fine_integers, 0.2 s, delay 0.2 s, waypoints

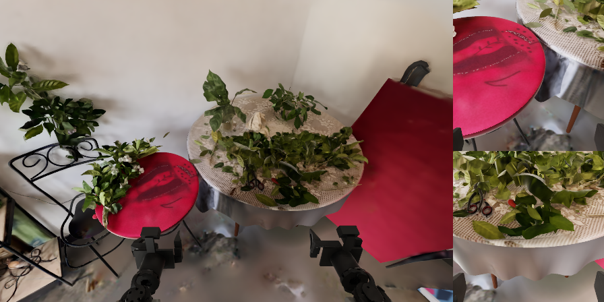R 447 -258 246, 94 -2 -34, -2 -100 1, 89. L 450 246 239, 93 -1 -37, -1 -100 0, 89. Base. Head 0 42. Camera 156 61 858, 74 -2 -67, -2 -100 1
44668,-25846,24556,25568,-174,17888,8909,44983,24632,23923,25945,-131,17692,8910,0,0,0,0,7351

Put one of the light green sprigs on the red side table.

44666,-25858,24604,25557,-174,17904,8909,44931,24641,23833,25925,-128,17723,8910,1912,-445,-254,0,7351
